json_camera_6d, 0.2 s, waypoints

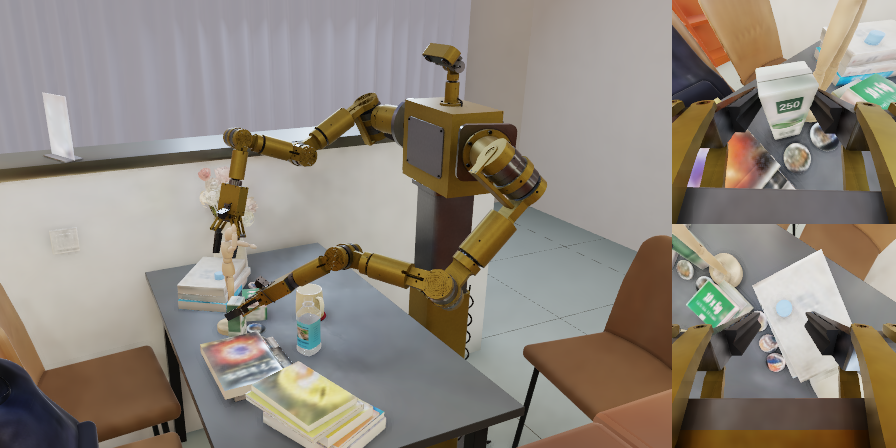R -362 95 1991, -17 98 9, -82 -20 54, 59. L -287 248 1754, -77 43 48, 37 -31 87, 57. Camera 934, 0 -94 -34
{"right": {"position": [-0.362, 0.095, 1.991], "rotation": [-0.545, -0.017, -0.838, -0.820, -0.195, 0.538], "gripper": 0.059}, "left": {"position": [-0.287, 0.248, 1.754], "rotation": [-0.519, -0.851, -0.077, 0.375, -0.308, 0.874], "gripper": 0.057}}

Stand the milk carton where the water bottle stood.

{"right": {"position": [-0.362, 0.095, 1.991], "rotation": [-0.544, -0.016, -0.839, -0.821, -0.195, 0.537], "gripper": 0.060}, "left": {"position": [-0.286, 0.229, 1.747], "rotation": [-0.518, -0.851, -0.083, 0.372, -0.312, 0.874], "gripper": 0.017}}
